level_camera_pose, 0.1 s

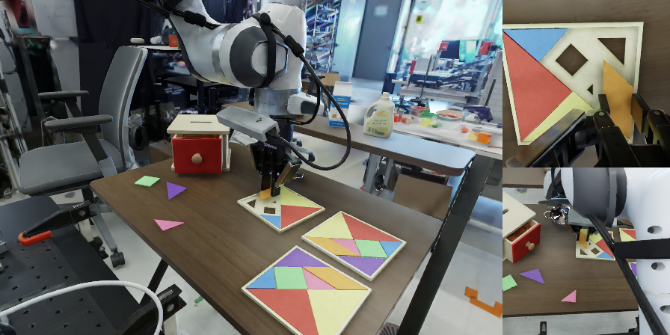R 53 296 554, 0 100 -1, -63 0 77, 28. Camera 318, 2 41 91, 100 -4 0
R513574388500600499437500577028

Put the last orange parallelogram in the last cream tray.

R514575389500600500437500578000
